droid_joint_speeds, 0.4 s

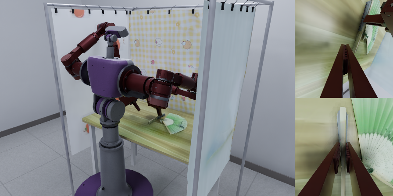R joints -16 90 3 -91 -125 -98 -94, 454 -32 33, 24 -7 -97, 3 -100 8, 9. L joints 143 -94 -97 -115 71 31 80, 337 86 81, 20 -56 -80, 28 -75 59, 0. Camera -810 -966 741, 72 60 -34, 64 -77 0

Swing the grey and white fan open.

[0.01, 0.00, 0.00, 0.00, 0.00, 0.01, 0.00, 0.74, 0.00, 0.00, 0.00, 0.00, 0.00, 0.00, 0.00, 1.00]
